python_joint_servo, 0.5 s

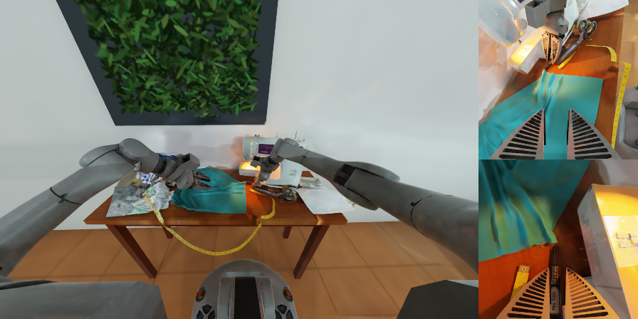R joints -11 -25 -61 -67 1 -43 55, 553 -71 25, 31 32 -89, 93 -31 21, 22. L joints 66 60 -1 -131 -10 47 -59, 376 173 169, 46 -51 -72, -88 -32 -34, 35. Base. Camera -119 27 593, 86 0 -50, 0 -100 0
right.servo_j([-0.190, -0.438, -1.073, -1.161, 0.010, -0.743, 0.953])
right.gripper.move(0.022)
left.servo_j([1.161, 1.052, -0.018, -2.293, -0.179, 0.815, -1.035])
left.gripper.move(0.035)
base.move(0.000, 0.000, 0.000)

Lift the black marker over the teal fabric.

right.servo_j([-0.193, -0.433, -1.074, -1.148, 0.010, -0.734, 0.949])
right.gripper.move(0.023)
left.gripper.move(0.036)
